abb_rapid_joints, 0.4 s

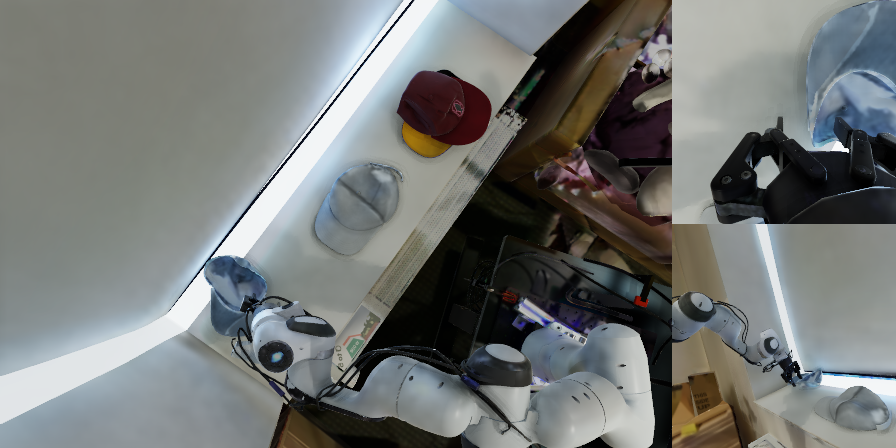R joints 22 54 -17 -77 3 143 104, 794 103 65, 26 -16 -95, 96 -5 27, 65. Camera 643 -69 1347, 3 -7 -100, -95 -31 0
MoveAbsJ [22.5,54.4,-16.8,-77.1,2.8,142.7,104.5], vmax, fine, tool0;
g_MoveTo 65.5;

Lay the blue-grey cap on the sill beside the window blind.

MoveAbsJ [21.8,58.5,-17.3,-72.4,3.0,142.6,106.2], vmax, fine, tool0;
g_MoveTo 60.8;
